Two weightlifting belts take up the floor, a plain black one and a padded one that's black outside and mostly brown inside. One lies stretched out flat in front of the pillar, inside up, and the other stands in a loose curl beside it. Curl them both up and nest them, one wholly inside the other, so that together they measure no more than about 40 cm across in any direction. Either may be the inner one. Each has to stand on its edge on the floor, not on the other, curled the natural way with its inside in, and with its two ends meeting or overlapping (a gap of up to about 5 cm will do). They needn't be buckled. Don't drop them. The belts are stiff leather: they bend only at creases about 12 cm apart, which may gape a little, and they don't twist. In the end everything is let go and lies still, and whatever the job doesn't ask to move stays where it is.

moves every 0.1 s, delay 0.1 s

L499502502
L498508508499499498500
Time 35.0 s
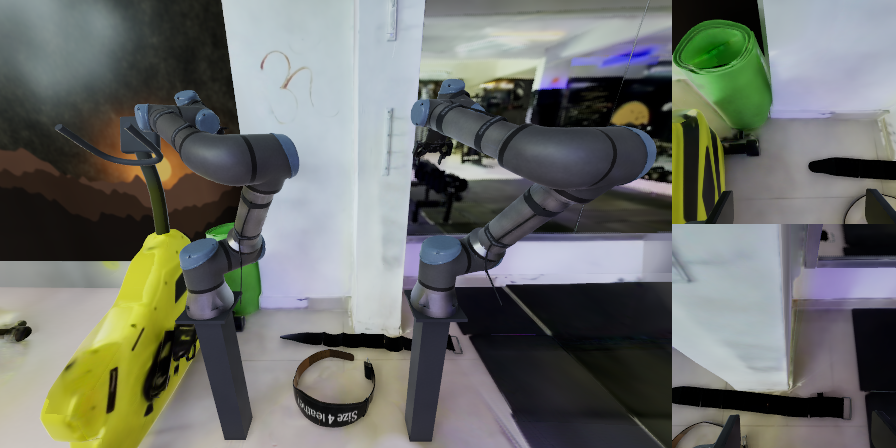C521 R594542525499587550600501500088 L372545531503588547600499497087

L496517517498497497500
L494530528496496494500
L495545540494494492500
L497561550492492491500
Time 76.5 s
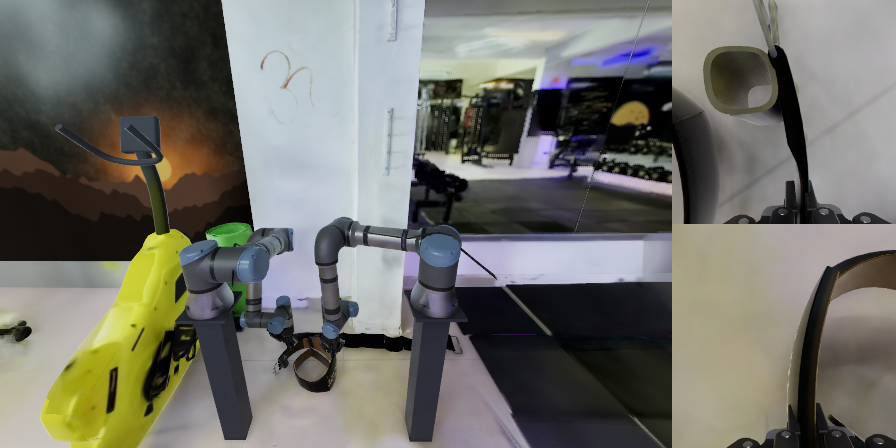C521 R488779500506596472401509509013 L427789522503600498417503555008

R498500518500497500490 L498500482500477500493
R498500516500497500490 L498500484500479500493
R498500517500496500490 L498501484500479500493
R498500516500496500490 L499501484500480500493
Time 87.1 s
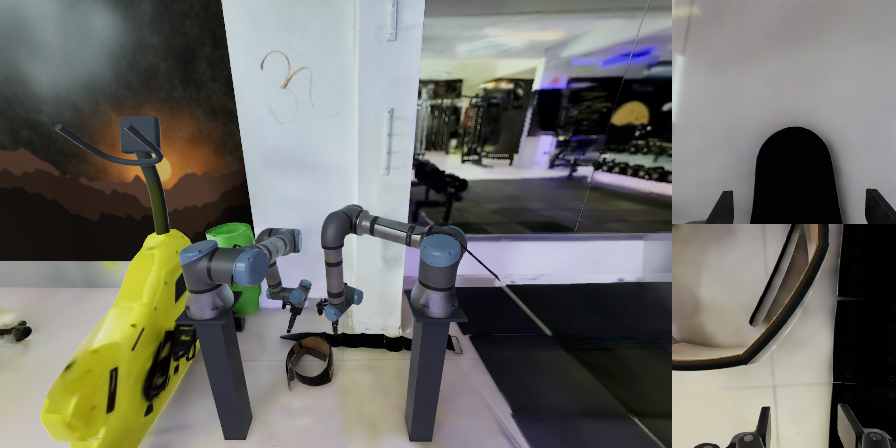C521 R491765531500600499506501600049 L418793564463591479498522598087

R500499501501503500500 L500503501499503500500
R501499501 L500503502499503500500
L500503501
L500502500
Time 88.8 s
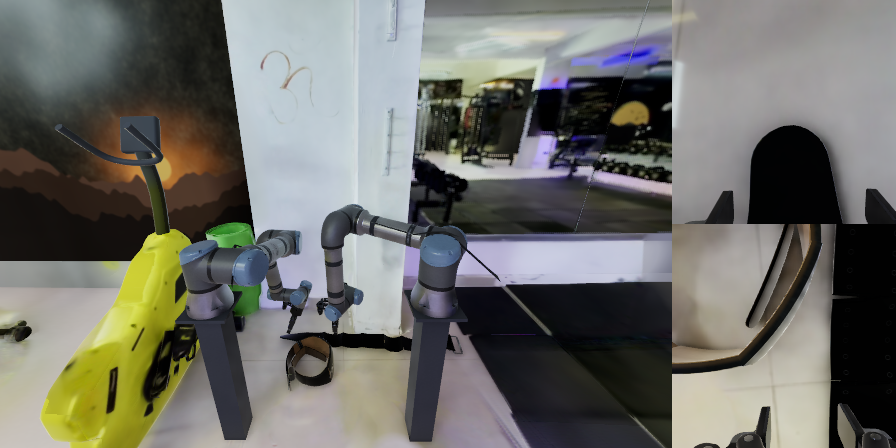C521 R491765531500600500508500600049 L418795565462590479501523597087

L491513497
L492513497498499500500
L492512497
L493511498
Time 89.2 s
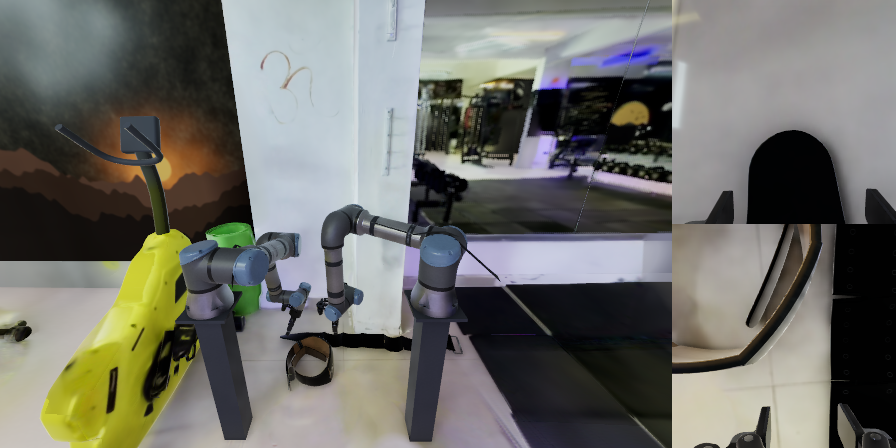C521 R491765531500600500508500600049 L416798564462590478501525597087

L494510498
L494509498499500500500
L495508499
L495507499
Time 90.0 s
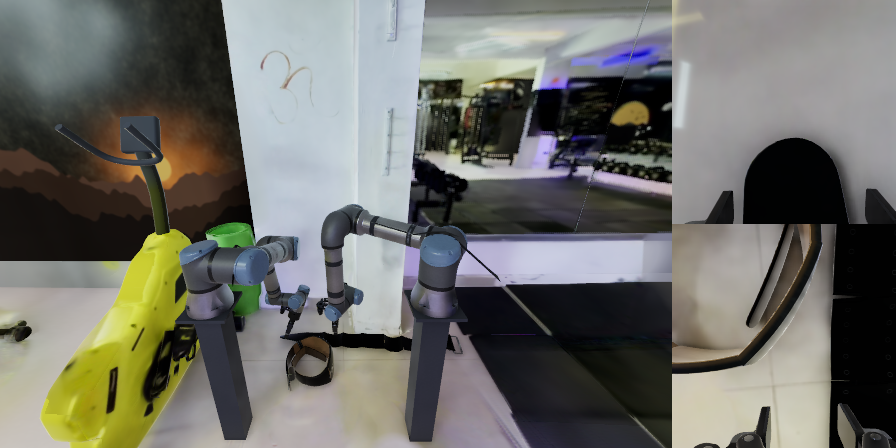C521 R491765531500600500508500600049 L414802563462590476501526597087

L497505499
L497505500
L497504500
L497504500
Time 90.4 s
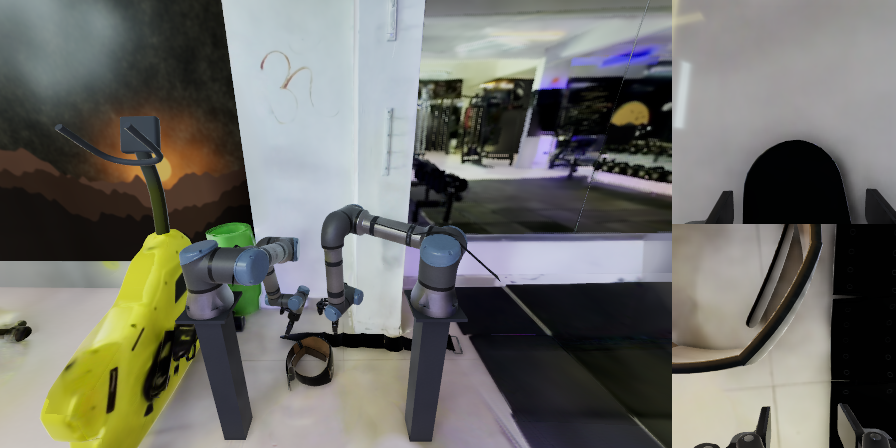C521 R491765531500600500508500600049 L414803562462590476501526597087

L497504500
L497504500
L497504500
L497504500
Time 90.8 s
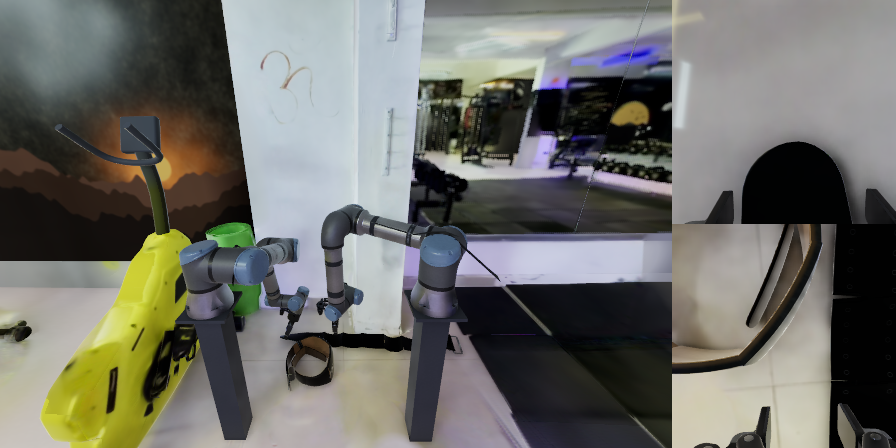C521 R491765531500600500508500600049 L413804562462590476501526597087

L497504500
L497504500
L498503500
L498502501
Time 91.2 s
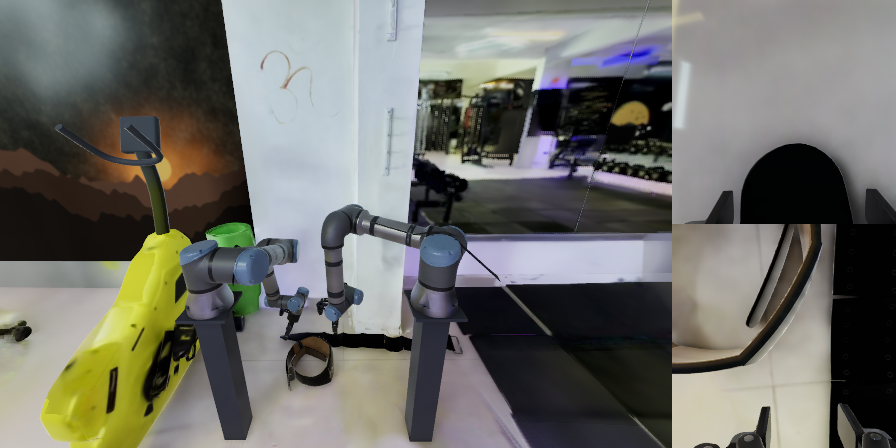C521 R491765531500600500508500600049 L413805562462590476501526597087

hold
L499500501500500500460
L499500501500500500460
L499500501500500500460
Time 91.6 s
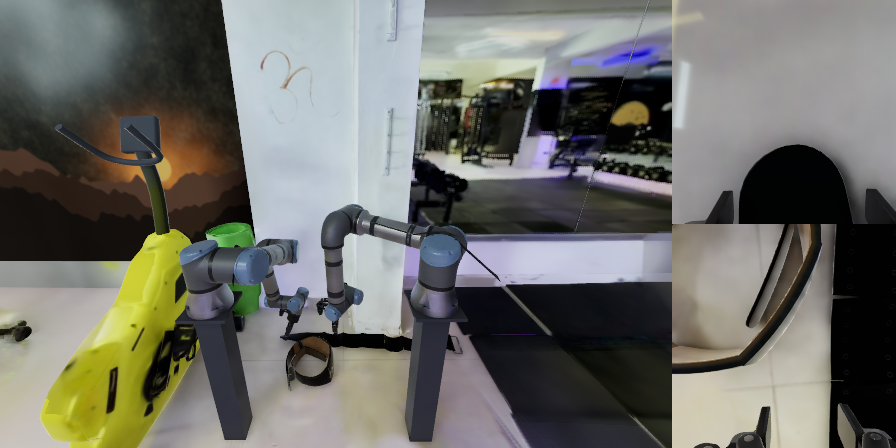C521 R491765531500600500508500600049 L413805562462590476501526597087

hold
L500500500500500500460
L500500500500500500460
L500500500500500500460
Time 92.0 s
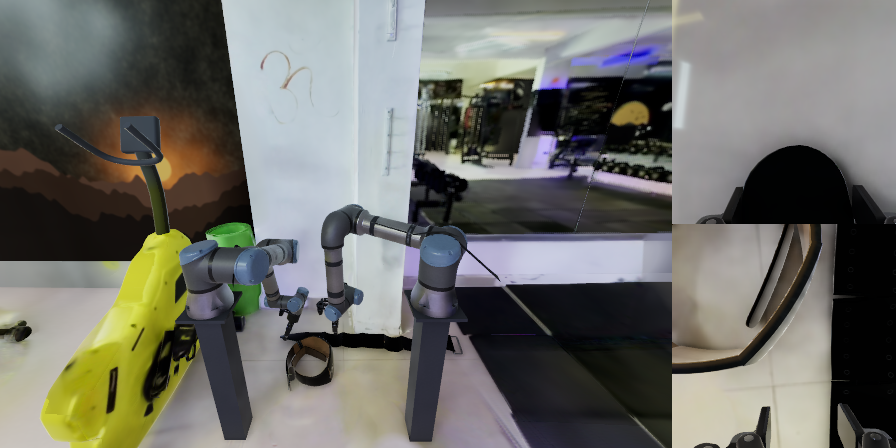C521 R491765531500600500508500600049 L413805562462590476501526597073

L500500500500500500460
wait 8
L497496500502500500490
L495492500505500500490
L490491500509500499490
L486489501513500499490
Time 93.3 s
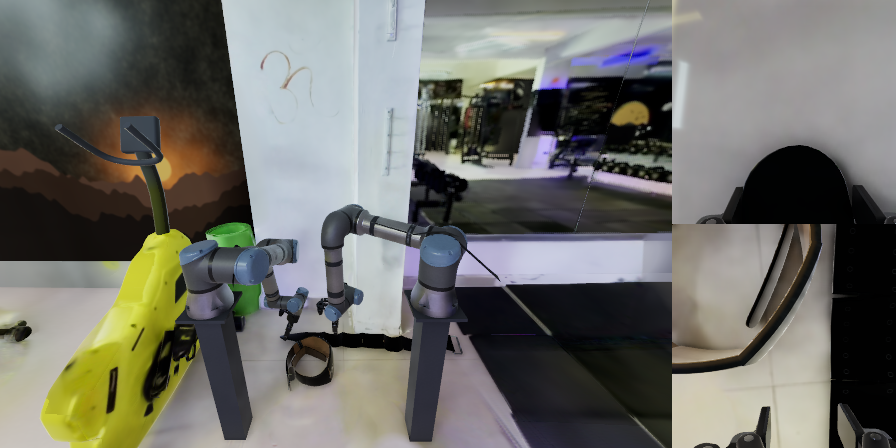C521 R491765531500600500508500600049 L411804561463590479501523597073

R499500503498501499500 L483488503516500498490
R498500506497501499500 L480489502519500498490
R498500507497501499500 L484490502516500498490
R496500512495501499500 L483491502517500498490
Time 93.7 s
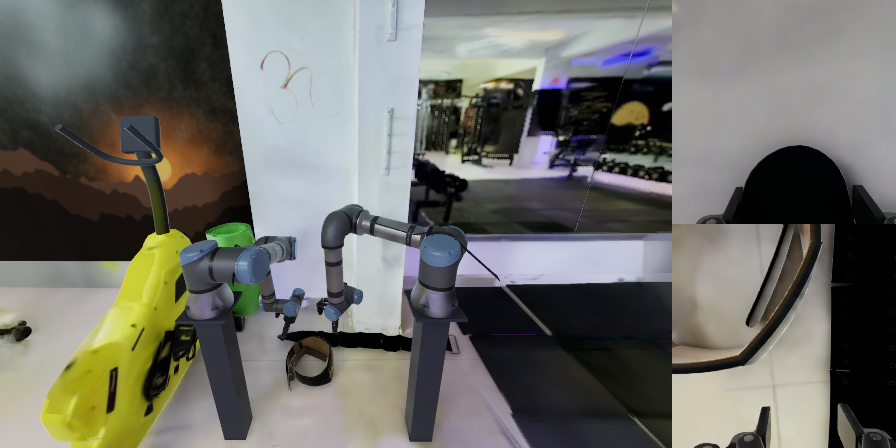C521 R491765532501600498509501600049 L408803561464593490501511599073

R494499516494501499500 L482491503517500498490
R493499518493501499500 L482491503517500499490
R493499520492502499500 L481492502518500498490
R492499522492502498500 L480493500519500498490
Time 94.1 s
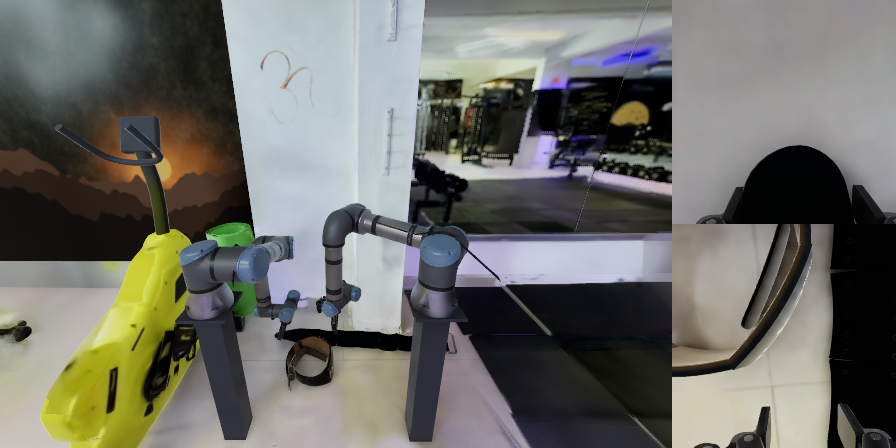C521 R490766535502600493510506599049 L403801562465594504501497600073

R492499522491502498500 L479493499519501498490
R492499523491502498500 L479493500520501498490
R492500523491502498500 L478493500520501498490
R492501523491502498500 L478493500521501498490
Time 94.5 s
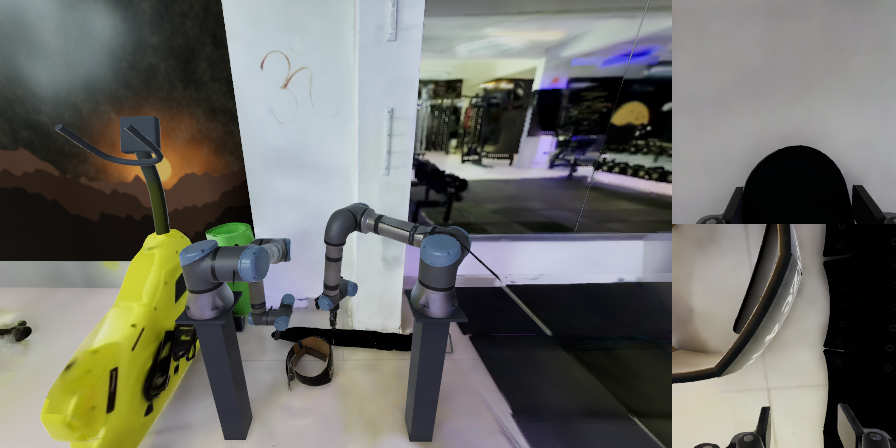C521 R488766541503599485512514598049 L398799563467592521502478598073

R495502518493501499500 L483495499516501498490
R495504517493501498500 L483495500516501498490
R495505518492501498500 L483495500516501498490
R494506519492501498500 L482495500518501498490
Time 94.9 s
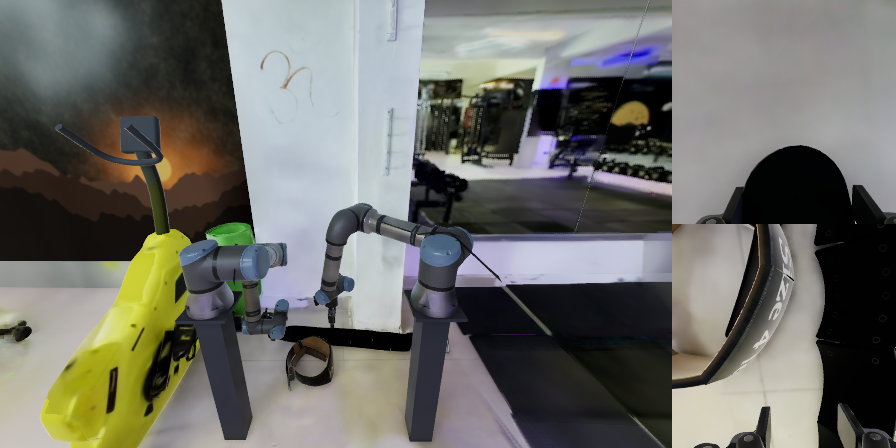C521 R487766545505598480513519597049 L394798563469589533502466594073

R495505516493501499500 L485496500515501498490
R495505516493501499500 L485496501515501498490
R496506516493501499500 L485496502515501498490
R496507516493501498500 L485496502515501498490
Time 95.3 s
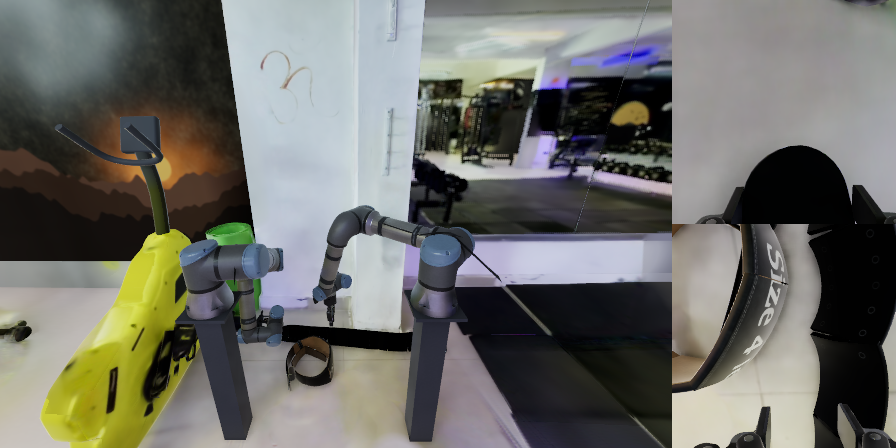C521 R485767549505596474514525596049 L390797563471585544502454589073

R496507516493501498500 L485496502515501498490
R497506512495501499500 L489497502511500499490
R497506510495501499500 L490497502510500499490
R498506509496501499500 L491498502509500499490
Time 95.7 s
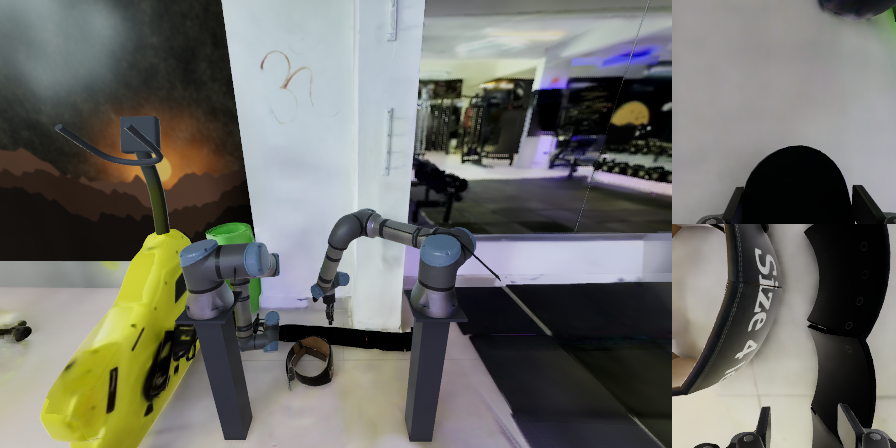C521 R484769553507595469515530594049 L386797563472579554501444583073

R498507509496501499500 L491498502509501499490
R498507509496501499500 L491498502509501499490
R498507509496501499500 L492498502508501499490
R498506508496501499500 L492498502508501499490
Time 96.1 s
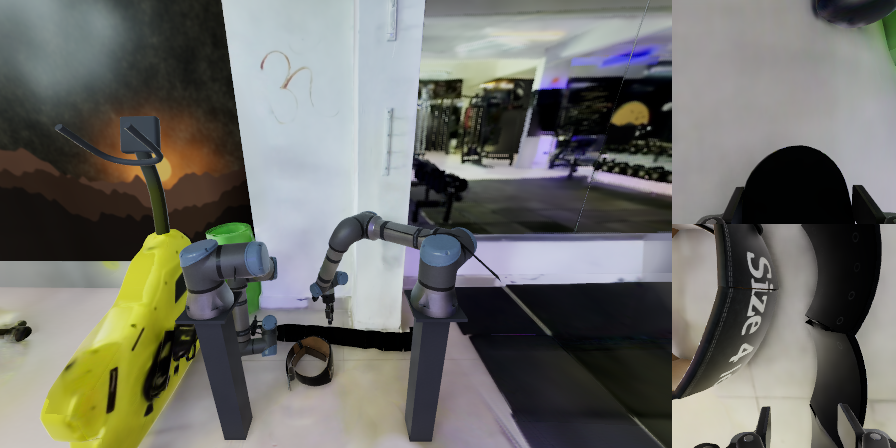C521 R484771555507594466516533593049 L384796564473576559501439579073

R498505508497501499500 L493498501507501499490
R499504506 L495499501505500499490
R499504505498500500500 L496499501505500499490
R499504504 L496499501504500499490
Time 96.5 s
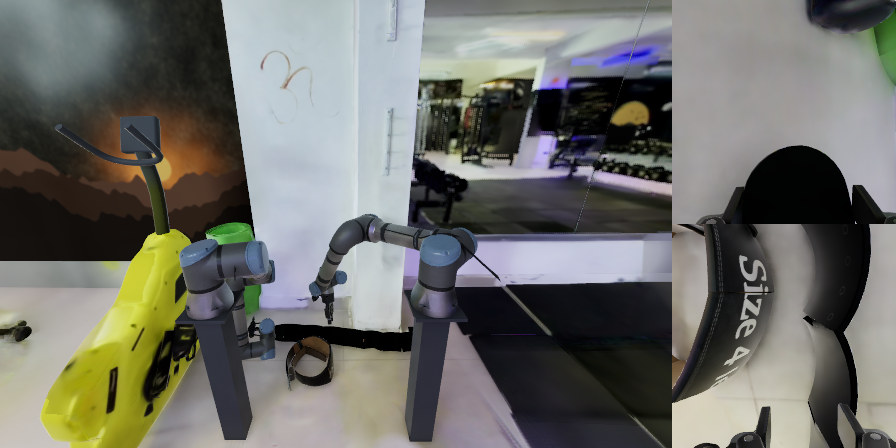C521 R483772556507593464517535592049 L383796564474573563501435576073

R499504504498500500500 L496499501504500499490
R499504504 L496499502504500499490
R499504504498501499500 L497499502504501499490
R499503503 L497499502504501500490
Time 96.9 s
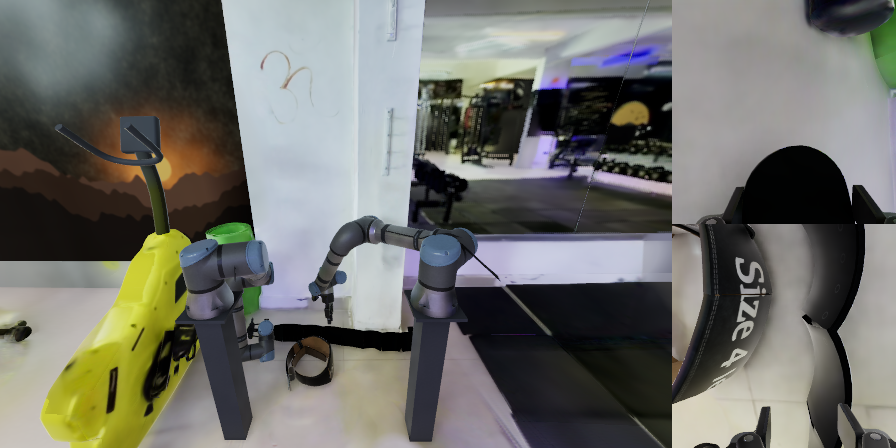C521 R483773557507592462517536592049 L382796564474571566501432573073

R500503503 L497499501503501500490
R500503503498500500500 L497499501503500500490
R500503503 L497499501503500500490
R500503503 L498499501503500499490
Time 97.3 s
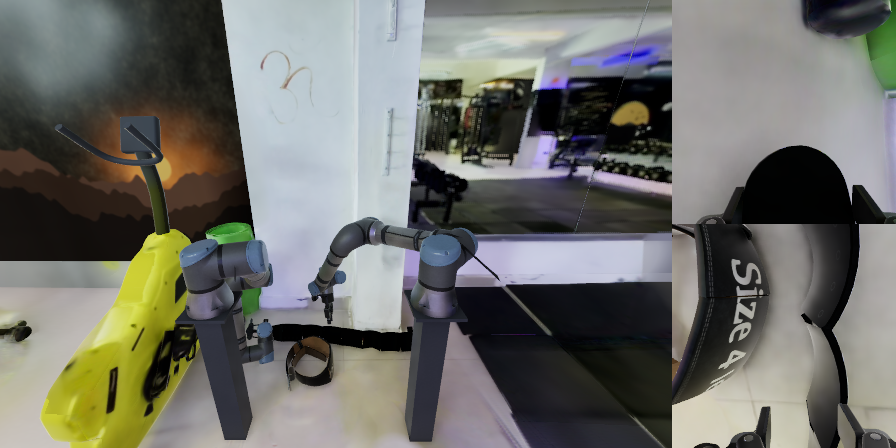C521 R482773558508592461517537591049 L381796564475569568501430572073

R500503503498500500500 L498499501503500499490
R500503503 L498499501503500499490
R500503503 L498499501503500499490
R500503503 L497499502
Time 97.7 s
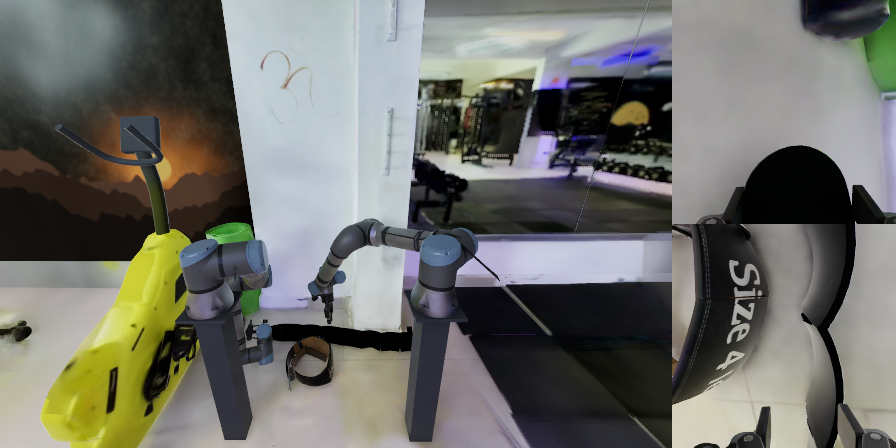C521 R482774559508591460517538591049 L380796564475568569501428570073

R499503503499501499500 L497499501503501500490
R500503502 L498499501
R500502501
hold
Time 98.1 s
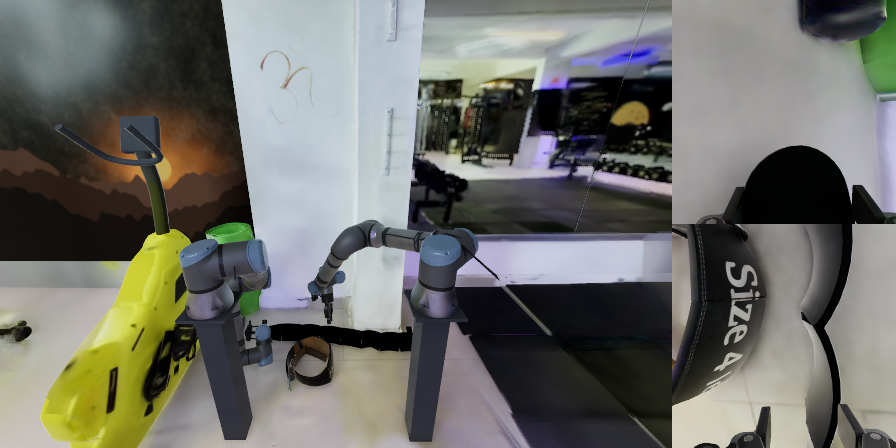C521 R482775560508591459518539590049 L380796565476566571501427568073

hold
hold
hold
R501505503
R502511506501499501500
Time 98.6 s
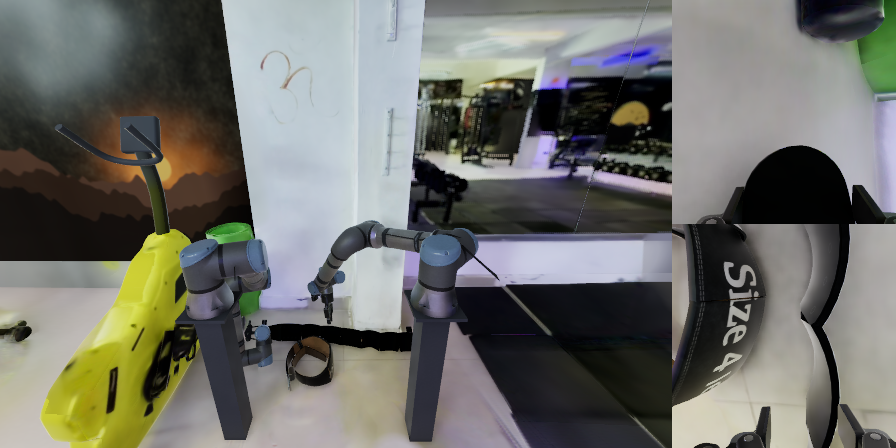C521 R482775560508591459518539590049 L380796565476566571501427568073

R503515508
R503518510503498501500
R503514508
R503515506
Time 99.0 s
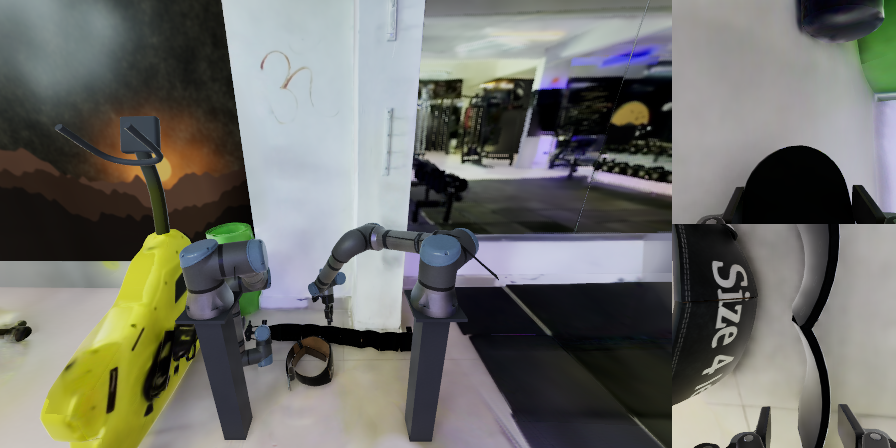C521 R483778561508591460517538591049 L380796565476566571501427568073

R502514505
R502515504
R502515503502499500500
R502514502
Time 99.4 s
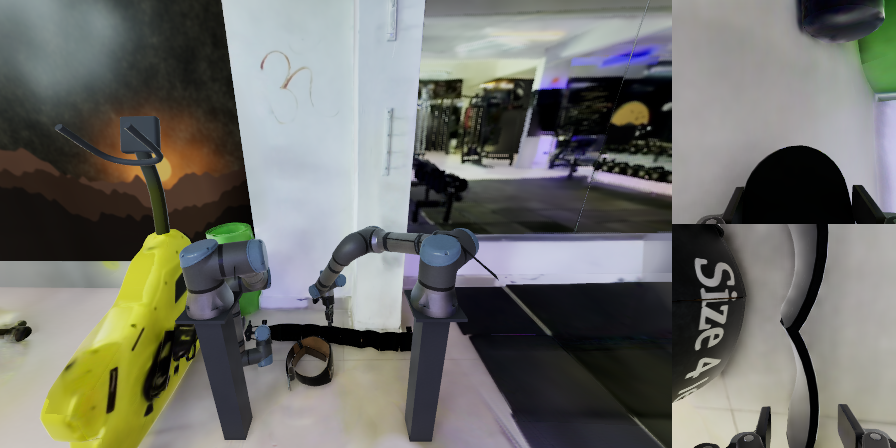C521 R483782563508592462517537591049 L380796565476566571501427568073

R502513502
R501510502
R501509501
R500508499
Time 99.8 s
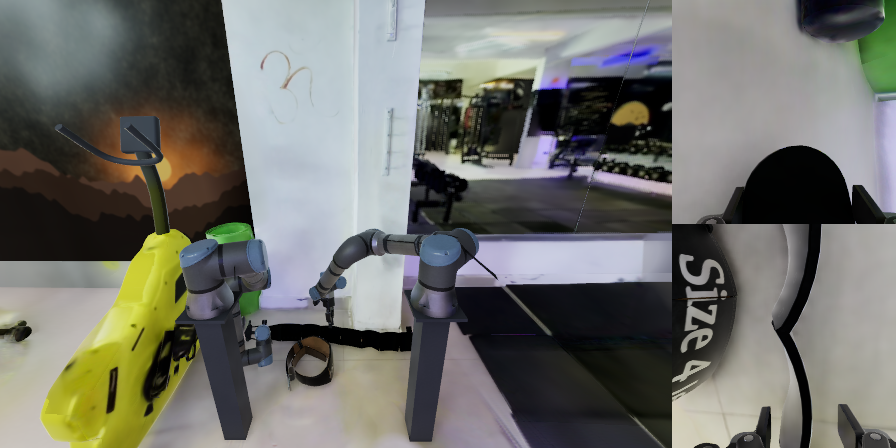C521 R484785563508592463516536592049 L380796565476566571501427568073

R501508498
R501508498
R500507497
R500507498
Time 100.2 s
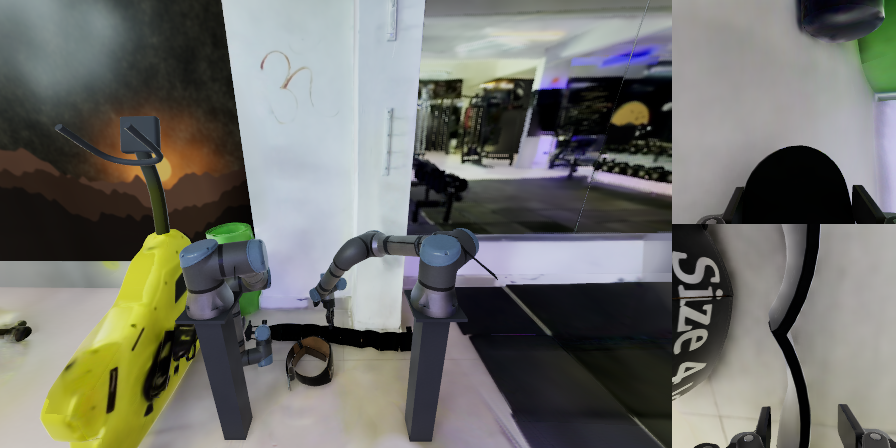C521 R484787563508592463516536592049 L380796565476566571501427568073

R499506498
R499505498
R499505498
R499504498
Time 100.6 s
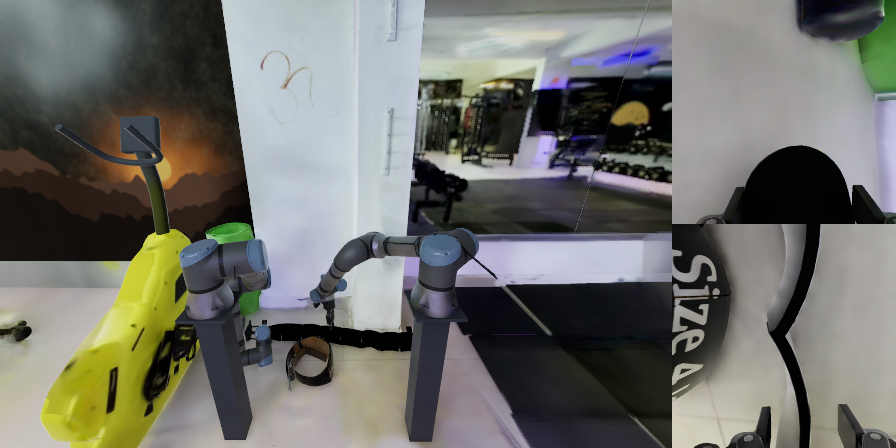C521 R484788562508592463516536592049 L380796565476566571501427568073

R499504498
R499504498
R499504498
R499504498
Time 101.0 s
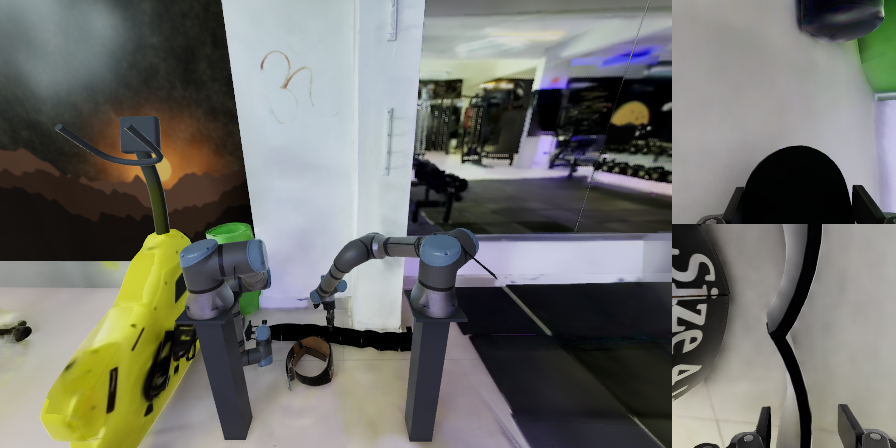C521 R484789562508592463516536592049 L380796565476566571501427568073

R499504498
R499504498
R499504498
R499503499
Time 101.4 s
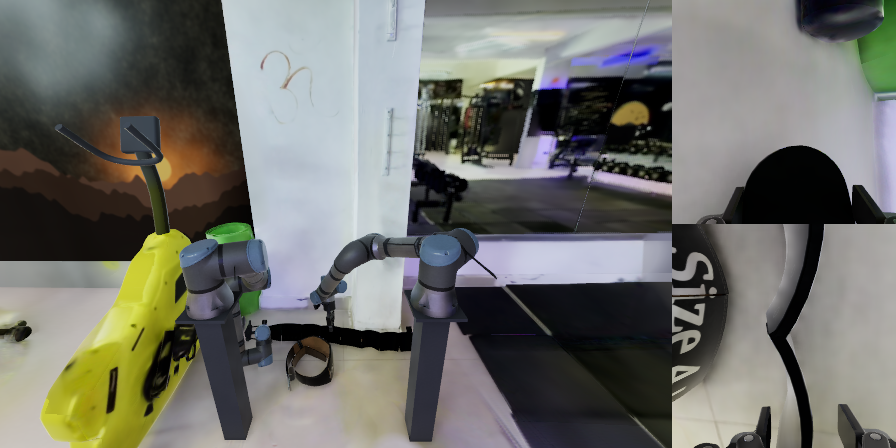C521 R485790561508592463516536592049 L380796565476566571501427568073

R499501499500499501491
R499500499500499501491
R498499499500499501491
hold
